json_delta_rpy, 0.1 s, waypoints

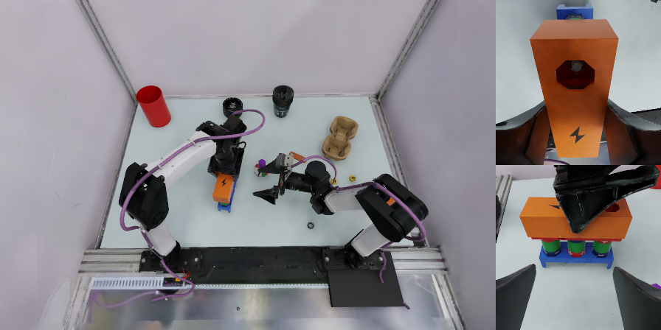R 231 5 151, 20 98 -4, 98 -20 0, 87. L 261 117 139, 19 -5 -98, -21 -98 1, 52. Camera -183 30 969, 51 1 -86, 0 -100 -2

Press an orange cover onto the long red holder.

{"right": {"position": {"x": 0.1, "y": 0.0, "z": -0.2}, "rotation": {"roll": -0.3, "pitch": 0.0, "yaw": 0.5}, "grip": 1.00}, "left": {"position": {"x": -0.9, "y": 0.6, "z": -14.3}, "rotation": {"roll": 0.6, "pitch": 0.7, "yaw": 0.3}, "grip": 0.46}}
